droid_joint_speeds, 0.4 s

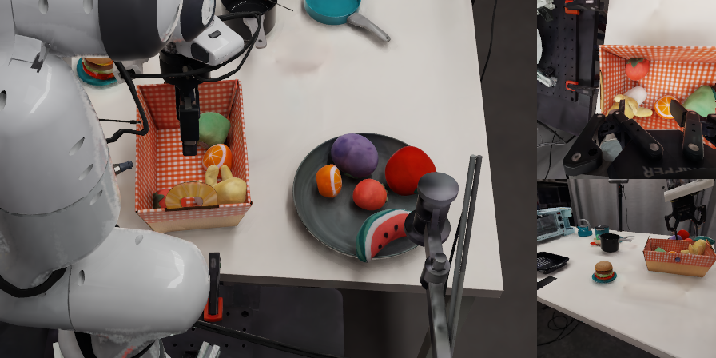R joints -5 1 -3 -145 -1 129 75, 377 -57 142, -28 2 -96, 95 15 -28, 70. Camera -388 -197 1107, 58 1 -81, 2 -100 0

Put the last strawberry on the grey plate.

[0.10, 0.13, 0.07, 0.16, 0.00, -0.20, 0.19, 0.20]
